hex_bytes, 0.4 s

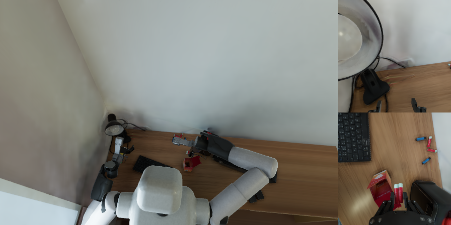R 172 1182 450, -10 98 17, 36 -12 93, 19. L -258 1235 514, 17 58 80, 98 0 -21, 70. Camera 1362, 2 84 54, 100 -3 0

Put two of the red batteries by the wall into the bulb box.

7AB7697BC8757B76FACB4800800800800800800006
